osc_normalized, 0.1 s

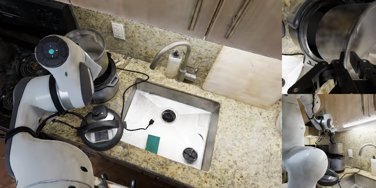R 503 321 520, 48 25 -84, 75 39 54, 10. Camera 142 -7 1114, 44 11 -89, 26 -97 0

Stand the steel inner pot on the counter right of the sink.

[-0.021, -0.082, -0.003, -0.001, 0.004, 0.021, 1.00]
